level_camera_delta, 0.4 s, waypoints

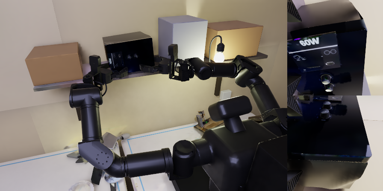R -17 377 1063, -82 1 58, 57 -7 82, 108. L -150 382 1030, 42 2 91, 91 7 -42, 108. Camera 1060, -2 48 87, 100 4 0

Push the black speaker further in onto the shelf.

R495508499500499499500 L510502504499503500500
